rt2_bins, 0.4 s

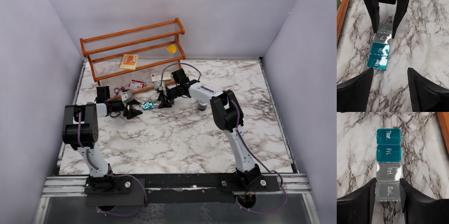R 420 80 29, -9 86 -50, 99 14 6, 39. L 371 180 68, 27 -93 -26, -96 -28 0, 57. Camera -155 47 962, 49 -2 -87, -1 -100 1

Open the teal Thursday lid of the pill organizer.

0 129 126 128 129 128 141 184 128 128 128 128 128 128 97
